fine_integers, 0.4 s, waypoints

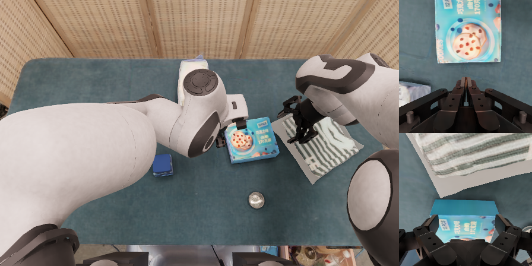R 473 -315 88, -12 38 -92, -97 -24 3, 85. L 438 -95 117, 4 -20 -98, -99 -17 0, 2. Camera 154 -24 860, 36 -1 -93, 1 -100 1
47338,-31516,8782,-22545,17724,4925,8496,43785,-9501,11681,22968,-19317,2358,152

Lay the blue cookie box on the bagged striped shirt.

48065,-31607,9165,-21886,18099,4711,8493,44198,-10214,10624,23101,-19227,2322,37
